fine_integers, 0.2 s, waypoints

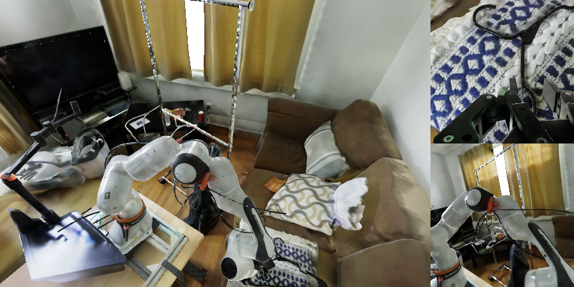R 214 -602 213, 55 -31 -78, -54 -84 -5, 33. Camera -196 -585 1303, 62 40 -68, 54 -84 0
21440,-60218,21258,27133,-8290,9751,3274

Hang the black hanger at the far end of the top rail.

22762,-61671,20116,27183,-8175,10003,3239
